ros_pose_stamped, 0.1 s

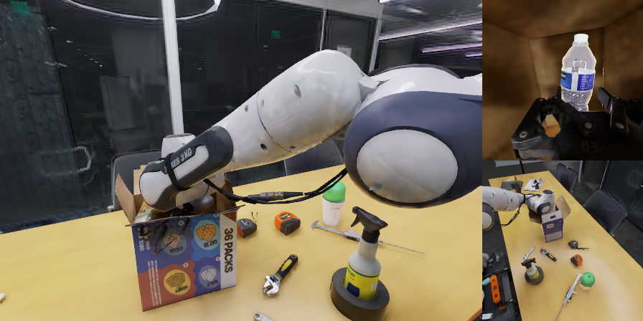R 659 392 65, 2 5 -100, 98 -21 0, 72. Camera 84 459 529, 87 -38 -31, -40 -92 -1
pose: {position: {x: 0.6587, y: 0.3924, z: 0.0654}, orientation: {x: -0.779, y: -0.627, z: -0.024, w: 0.016}}
gripper: {position: 0.0718}

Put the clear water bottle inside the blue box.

pose: {position: {x: 0.6529, y: 0.3928, z: 0.1118}, orientation: {x: -0.799, y: -0.601, z: -0.024, w: 0.015}}
gripper: {position: 0.0721}
